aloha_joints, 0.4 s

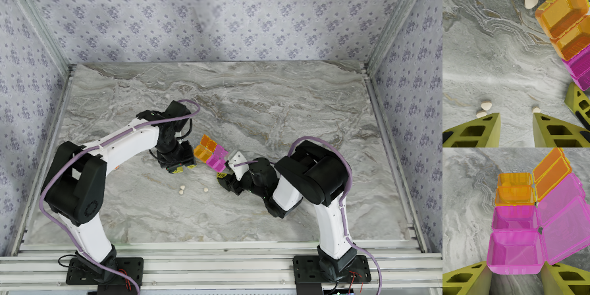R joints 39 118 27 66 -11 -5, 301 -20 12, 57 71 -42, 78 -63 -1, 37. L joints -32 102 71 -51 13 -44, 284 97 70, 1 -25 -97, 23 -94 25, 22. Camera -164 -15 963, 50 0 -87, -1 -100 -1
[-0.554, 1.786, 1.240, -0.882, 0.226, -0.774, 0.24, 0.680, 2.051, 0.464, 1.150, -0.198, -0.081, 0.40]

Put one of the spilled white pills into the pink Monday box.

[-0.653, 1.760, 1.180, -0.962, 0.077, -0.592, 0.23, 0.680, 2.051, 0.464, 1.150, -0.198, -0.081, 0.00]
